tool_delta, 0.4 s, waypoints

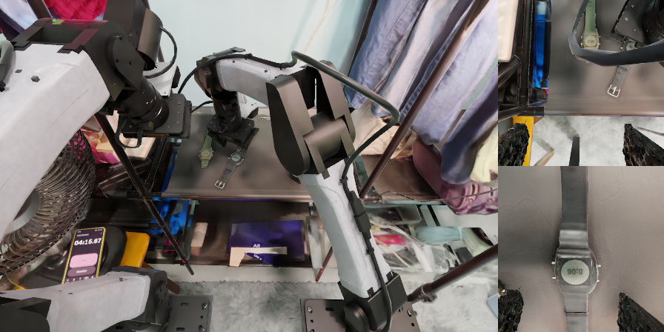R -43 514 491, 6 99 12, 89 0 -46, 61. L -154 343 370, 1 87 49, 100 0 -3, 64. Camera 573, -1 77 63, 100 1 0

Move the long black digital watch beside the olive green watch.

R496501543500500500501 L500500500500500500501
